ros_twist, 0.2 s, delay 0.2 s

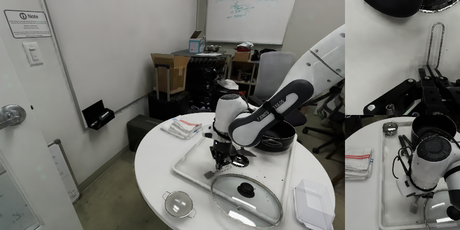R 688 41 19, 0 1 -100, -95 31 1, 3. Camera 434 606 598, 61 -64 -47, -72 -69 -1

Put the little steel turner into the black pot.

twist: {linear: {x: -0.034, y: -0.041, z: 0.027}, angular: {x: -0.02, y: 0.01, z: -0.04}}
gripper: {position: 0.023}
